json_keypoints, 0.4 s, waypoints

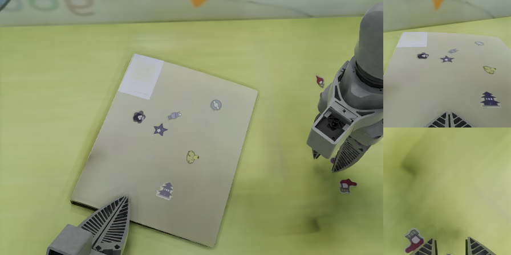R 414 -194 56, 1 2 -100, 72 69 2, 28. L 362 147 28, 83 -37 -42, -41 -91 0, 0. Camera 34 55 817, 51 -3 -86, -6 -100 0
{"right": {"points": [413.3, -196.3, 175.5, 396.7, -210.8, 55.1, 431.6, -177.6, 55.9]}, "left": {"points": [262.7, 191.1, 78.0, 358.1, 137.6, 27.6, 366.3, 155.9, 27.6]}}

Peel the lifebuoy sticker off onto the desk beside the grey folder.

{"right": {"points": [514.5, -76.0, 171.4, 503.3, -84.2, 49.8, 534.8, -48.3, 53.9]}, "left": {"points": [262.7, 191.0, 78.0, 358.1, 137.6, 27.6, 366.3, 155.9, 27.7]}}
